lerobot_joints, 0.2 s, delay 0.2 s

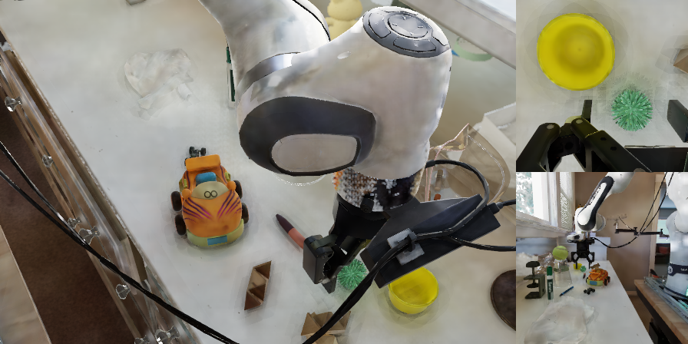R joints -5 14 -16 -134 8 149 -113, 483 -195 24, 1 -1 -100, -100 8 -1, 74. Camera 180 -445 603, 37 58 -73, 84 -54 0
{"j1.pos": -4.9, "j2.pos": 14.2, "j3.pos": -16.4, "j4.pos": -133.6, "j5.pos": 8.2, "j6.pos": 148.6, "j7.pos": -112.6, "grip.pos": 84}

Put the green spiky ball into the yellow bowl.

{"j1.pos": -4.9, "j2.pos": 14.2, "j3.pos": -16.4, "j4.pos": -133.6, "j5.pos": 8.2, "j6.pos": 148.5, "j7.pos": -112.6, "grip.pos": 34}
